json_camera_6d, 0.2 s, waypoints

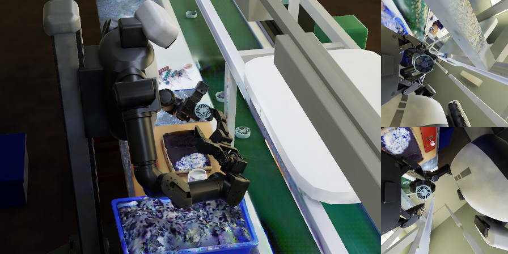R 46 -37 2297, -39 -64 66, 57 -73 -37, 80. L 47 -63 2345, 27 2 -96, -83 -50 -24, 63. Camera 1543, 0 -83 -56
{"right": {"position": [0.046, -0.037, 2.297], "rotation": [-0.721, -0.228, -0.655, 0.570, -0.732, -0.373], "gripper": 0.080}, "left": {"position": [0.047, -0.063, 2.345], "rotation": [0.491, -0.863, 0.120, -0.828, -0.505, -0.244], "gripper": 0.063}}

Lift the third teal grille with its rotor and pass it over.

{"right": {"position": [0.046, -0.037, 2.297], "rotation": [-0.721, -0.228, -0.655, 0.571, -0.731, -0.374], "gripper": 0.080}, "left": {"position": [0.046, -0.060, 2.343], "rotation": [0.495, -0.860, 0.121, -0.827, -0.509, -0.238], "gripper": 0.052}}
